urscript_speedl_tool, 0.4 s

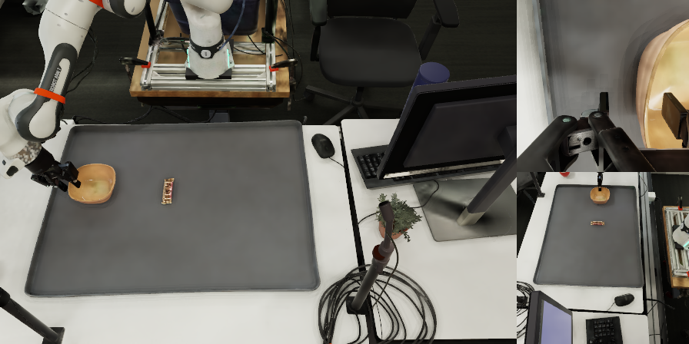R -578 1130 762, 36 93 1, 93 -36 1, 46. Camera 1160, 0 81 58, 100 0 0

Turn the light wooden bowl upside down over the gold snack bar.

speedl(in_tool([0.000, 0.001, 0.000, 0.00, 0.00, 0.00]), a=5)
rq_move(116)
